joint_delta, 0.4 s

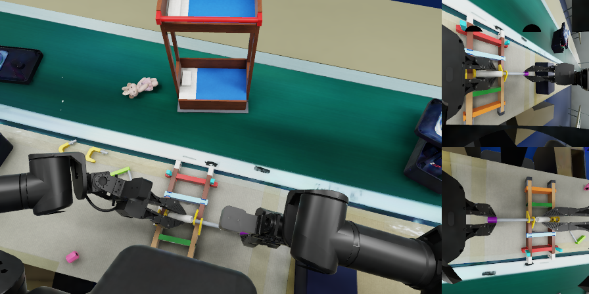R joints -56 -52 72 -146 -57 84 12, 246 -87 42, 0 25 -97, 100 3 1, 20. L joints -50 84 -87 -134 35 15 -28, 239 105 47, 3 -71 -71, -100 -3 0, 19. Camera 126 -43 881, 38 10 -92, 25 -97 0

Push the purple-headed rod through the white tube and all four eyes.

R472537519533416498422480 L501500500500499499500481
